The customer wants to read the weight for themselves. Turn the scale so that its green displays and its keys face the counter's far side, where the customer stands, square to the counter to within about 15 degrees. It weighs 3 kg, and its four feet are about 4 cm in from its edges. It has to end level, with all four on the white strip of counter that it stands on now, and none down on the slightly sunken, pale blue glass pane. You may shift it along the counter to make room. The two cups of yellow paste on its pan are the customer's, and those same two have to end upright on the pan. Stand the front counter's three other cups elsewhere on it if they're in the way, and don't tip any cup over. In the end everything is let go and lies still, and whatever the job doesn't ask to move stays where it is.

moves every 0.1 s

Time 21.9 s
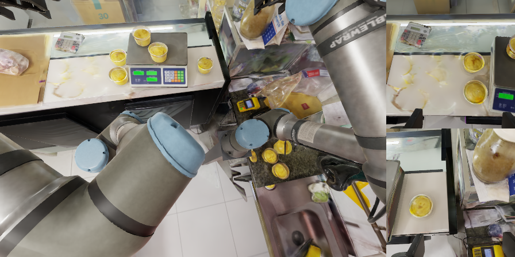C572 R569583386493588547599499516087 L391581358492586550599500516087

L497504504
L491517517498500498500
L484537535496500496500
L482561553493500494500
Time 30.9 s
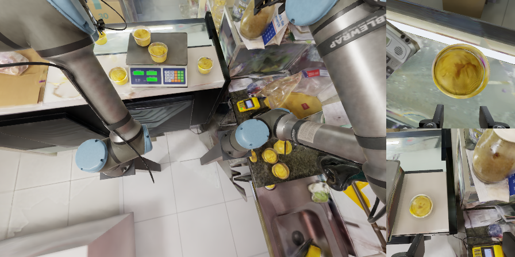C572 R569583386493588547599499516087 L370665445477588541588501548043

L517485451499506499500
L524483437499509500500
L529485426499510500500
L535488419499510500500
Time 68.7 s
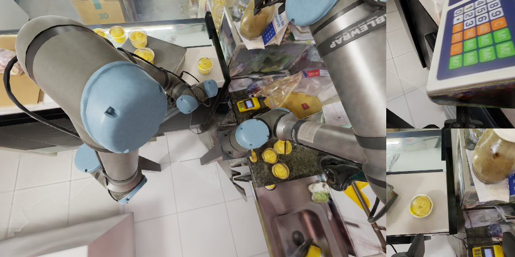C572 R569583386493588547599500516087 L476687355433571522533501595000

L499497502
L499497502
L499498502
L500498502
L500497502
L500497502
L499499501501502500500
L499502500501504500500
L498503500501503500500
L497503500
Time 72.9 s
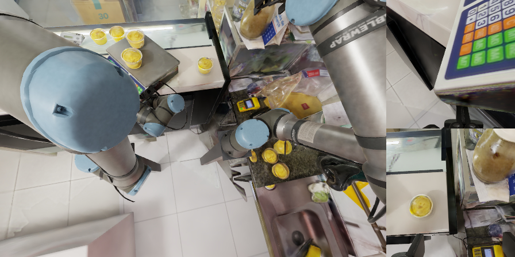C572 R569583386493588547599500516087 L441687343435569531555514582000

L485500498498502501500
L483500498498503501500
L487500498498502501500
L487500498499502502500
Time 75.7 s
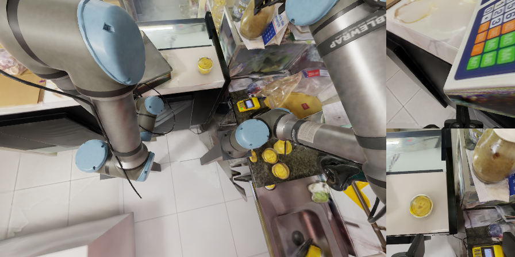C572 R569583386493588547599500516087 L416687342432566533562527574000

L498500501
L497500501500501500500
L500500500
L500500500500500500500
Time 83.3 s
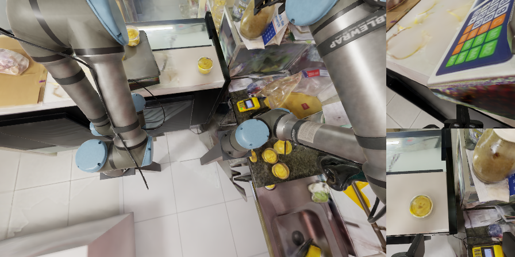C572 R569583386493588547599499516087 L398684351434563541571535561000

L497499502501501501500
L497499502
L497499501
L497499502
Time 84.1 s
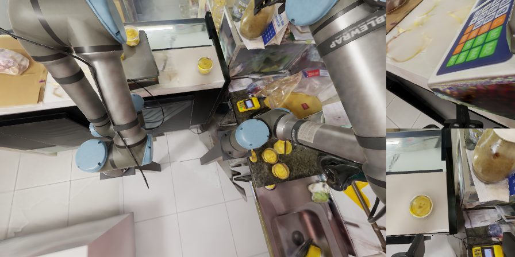C572 R569583386493588547599499516087 L396684352434562542571535561000

hold
R498499502
R491497506499499501500
R481493513497498502500
R469490521495496504500
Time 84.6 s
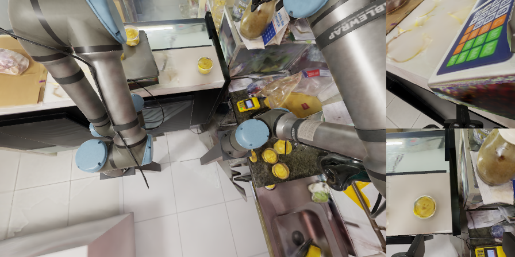C572 R565582389491589545598501517087 L396684352434562542571535561000

R458488529494495505500
R448489536492494506500
R439490542491493507500
R431493547490493508500
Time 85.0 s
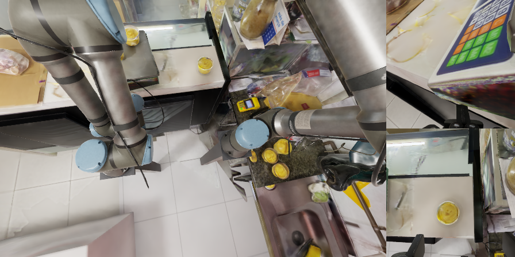C572 R549578400482591536597510523087 L396684352434562542571535561000

R423497551489492508500
R415503554488492509500
R409510557487492509500
R405518557487492510500
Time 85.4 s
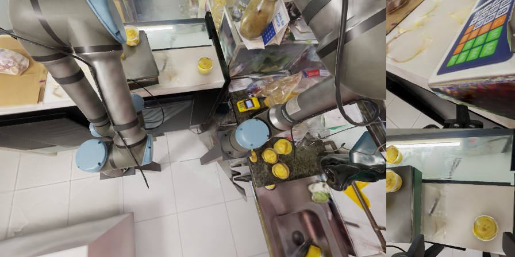C572 R515579422467593518592526531087 L396684352434562542571535561000

R403527557486492510500
R402536554485492510500
R402544550485493510500
R404552545485493510500
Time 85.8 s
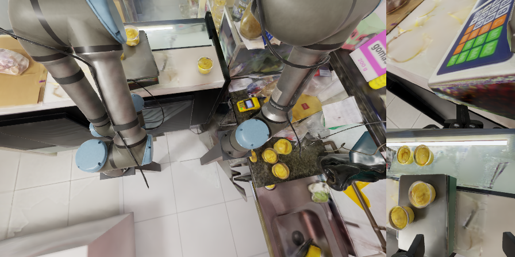C572 R480592442455589498584543533087 L396684352434562542571535561000

R409558540486494510500
R414563534486494509500
R420566527486495508500
R427568520487495508500
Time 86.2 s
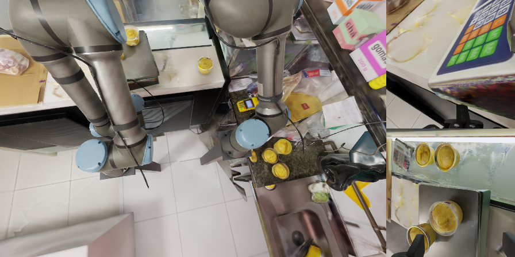C572 R452611453447583481577556530087 L396684352434562542571535561000

R436567515488496508500
R445563509489496507500
R453558506490497506500
R462551502491497505500
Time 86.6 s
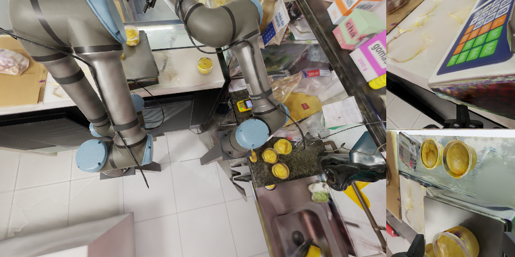C572 R429636457440573466569568524087 L396684352434562542571535561000

R471543500493498504500
R479531499495498503500
R487520498497499502500
R494509499
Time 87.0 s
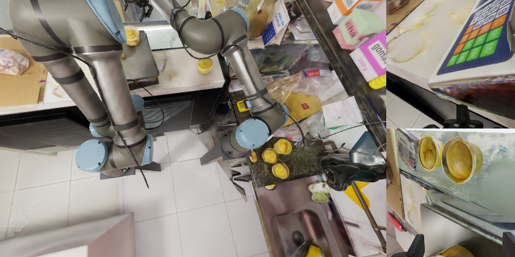C572 R422647457438568461566572521087 L396684352434562542571535561000

R498503499
hold
hold
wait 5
L502499498500501500514
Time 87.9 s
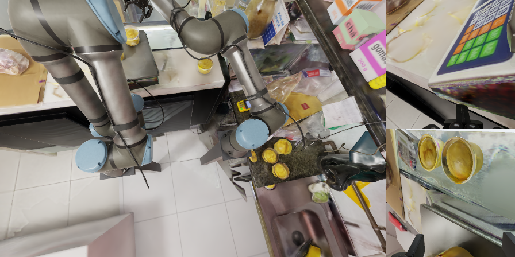C572 R422647457438568460566572521087 L396684352434562542571535561000

L503499496500501500510
L509491491499501500508
L514486488497501499500
L519471491495501498500
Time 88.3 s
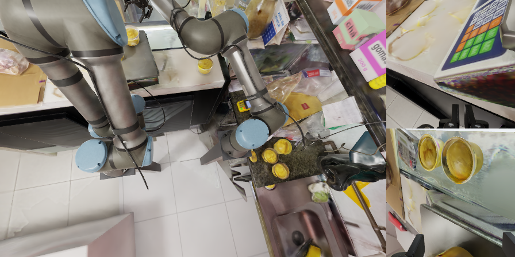C572 R422647457438568460566572521087 L399680348434563541572537559009

L514475496496501498500
L516467500495500498500
L512478498496500499500
L517465499495500498500
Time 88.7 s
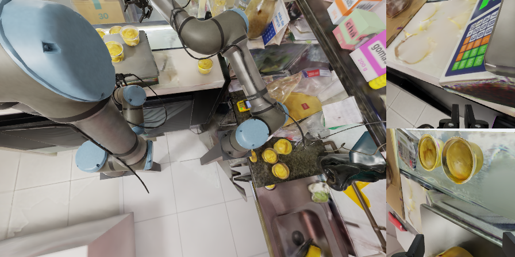C572 R422647457438568460566572521087 L404670347435567537573539557009

L512476498496500499500
L518463499494500498500
L517468498494500498500
L519461499494501497500
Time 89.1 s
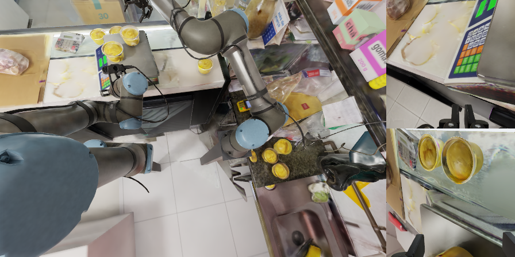C572 R422647457438568460566572521087 L410658347437571532574541554009

L510480499497500498500
L505492500
hold
hold
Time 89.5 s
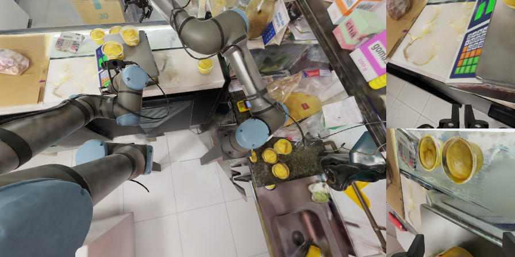C572 R422647457438568460566572521087 L412655347438572531574541553009

hold
L502500501499502500500
L506499506497505501500
L511497512495511503500
L518495520493516504500
L523493524491521506500
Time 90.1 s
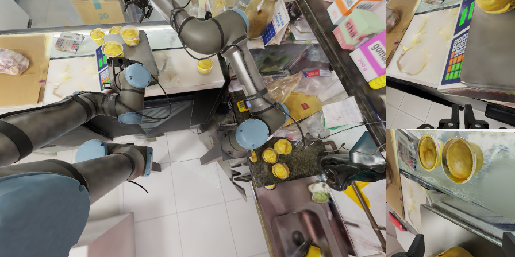C572 R422647457438568460566572521087 L416653351440572535579547539009

L530492529489525507500
L536492531487528509500
L541492533486531510500
L545493534486533511500
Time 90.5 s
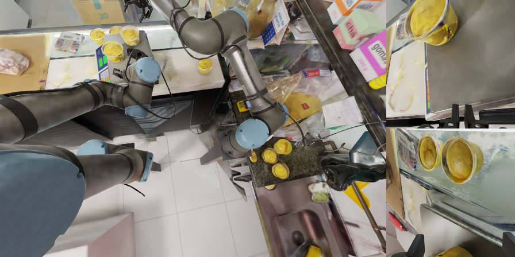C572 R422647457438568460566572521087 L429651363446572544580560501009

L549494533487534512500
L552495531487534513500
L554496528488533513500
L553497525488532513500
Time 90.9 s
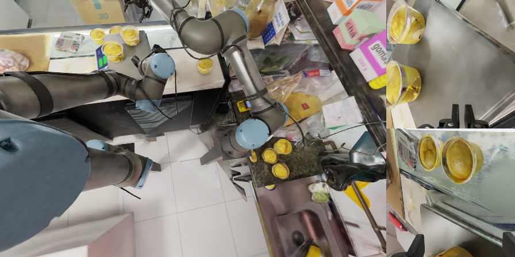C572 R422647457438568460566572521087 L448649374455572553561568460009

L552498521490530513500
L549498517491527513500
L544499513493524512500
L536499511494520510500
